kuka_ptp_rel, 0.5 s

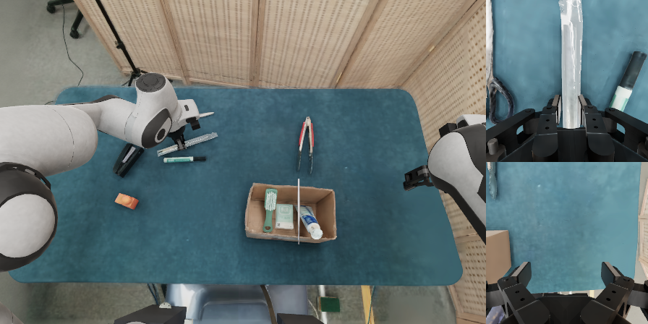R joints -9 -10 -15 -135 -4 124 -66, 430 -452 262, -1 0 -100, -1 -100 0, 85. L joints 18 39 -23 -109 24 143 1, 623 209 20, 0 0 -100, -91 -42 0, 22. Camera 229 -33 852, 37 2 -93, 6 -100 0

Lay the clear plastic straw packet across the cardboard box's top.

R: PTP_REL {A1 -0.05, A2 0.26, A3 -0.05, A4 0.22, A5 0.04, A6 -0.04, A7 -0.14}
R: GRIP(84.6)
L: PTP_REL {A1 0.21, A2 -0.30, A3 -0.09, A4 -0.34, A5 -0.04, A6 -0.01, A7 0.10}
L: GRIP(21.7)
